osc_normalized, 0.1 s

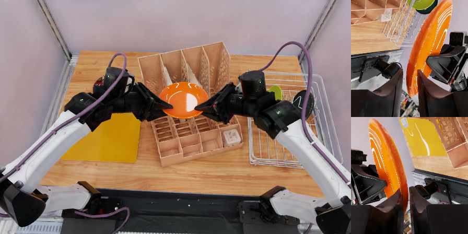R 240 -60 305, 50 69 -52, -32 -42 -85, 7. L 234 44 307, 44 -70 -56, 40 -41 82, 16. Camera -189 -7 953, 52 3 -85, 3 -100 -2

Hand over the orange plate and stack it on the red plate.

[0.000, 0.000, 0.000, 0.000, 0.000, 0.000, 1.00, 0.000, 0.000, 0.000, 0.000, 0.000, 0.000, 1.00]
